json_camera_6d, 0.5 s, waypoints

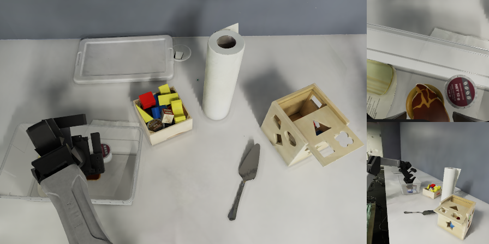R -260 125 783, -9 -3 100, 99 -15 8, 74. Camera 780, -1 -51 -86
{"arm": {"position": [-0.260, 0.125, 0.783], "rotation": [-0.148, -0.988, -0.040, 0.985, -0.151, 0.083], "gripper": 0.074}}

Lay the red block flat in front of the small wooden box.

{"arm": {"position": [-0.250, 0.076, 0.709], "rotation": [-0.097, -0.974, -0.207, 0.981, -0.129, 0.147], "gripper": 0.074}}
